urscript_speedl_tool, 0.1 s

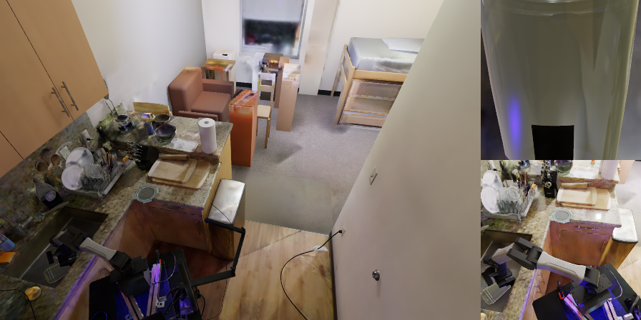R -1111 1614 733, -16 94 -30, -67 12 73, 73. Camera 1499, 0 68 73, 100 0 0

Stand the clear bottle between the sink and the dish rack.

speedl(in_tool([0.000, 0.000, 0.000, 0.00, 0.00, 0.00]), a=5)
rq_move(2)
